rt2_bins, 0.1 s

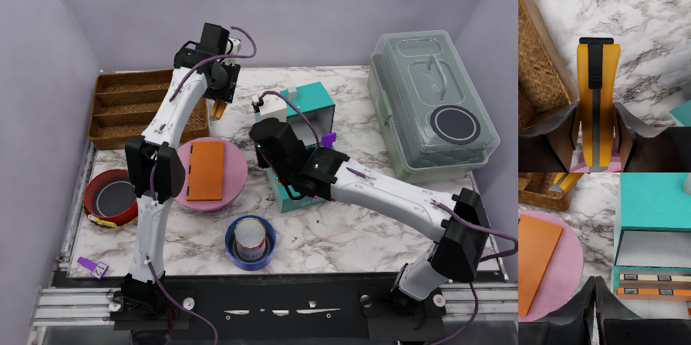R 316 31 243, 84 30 -45, 33 -94 0, 0. L 527 137 162, 54 -16 -83, -28 -96 0, 32. Camera -156 38 956, 48 0 -88, -1 -100 -1

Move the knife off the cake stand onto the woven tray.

0 122 131 120 126 129 131 255 133 121 114 128 127 122 255
